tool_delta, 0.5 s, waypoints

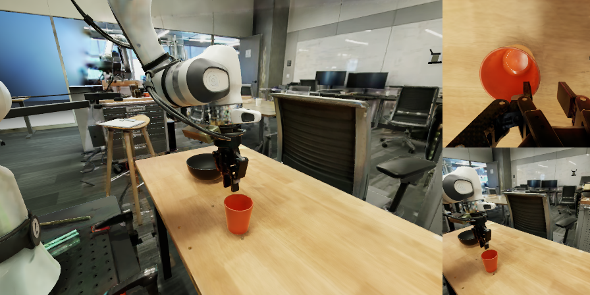R 26 283 493, 8 99 -12, -52 15 84, 32. Camera 395, 0 33 94, 100 0 0

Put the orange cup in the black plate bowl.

R504498541500500500501
